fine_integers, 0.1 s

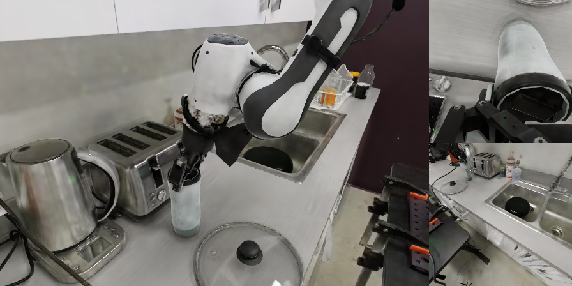R 625 225 333, 28 4 -96, -14 99 0, 80. Camera 296 624 703, 47 -75 -46, -84 -54 2
62527,22549,33338,-2065,28510,253,8041

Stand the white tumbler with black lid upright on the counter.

62555,22558,32844,-2061,28544,256,4065
